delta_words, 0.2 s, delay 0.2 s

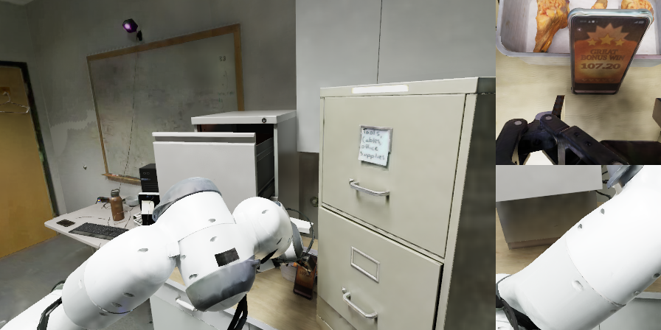R 158 617 925, 31 87 39, 78 0 -62, 88. Camera 755, -1 23 97, 100 4 0

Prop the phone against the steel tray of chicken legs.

R left 1 up 2 tipaway 0
